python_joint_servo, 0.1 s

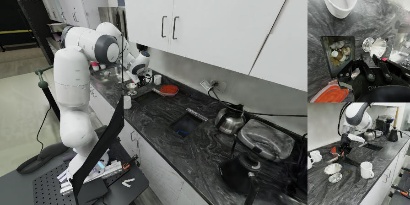R joints -11 16 37 -120 22 144 5, 543 320 119, 2 43 -90, -4 90 43, 40. Camera 3 -516 661, 53 60 -60, 75 -66 1
arm.servo_j([-0.194, 0.278, 0.654, -2.097, 0.383, 2.508, 0.090])
arm.gripper.move(0.040)

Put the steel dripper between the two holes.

arm.servo_j([-0.224, 0.270, 0.694, -2.097, 0.485, 2.484, 0.054])
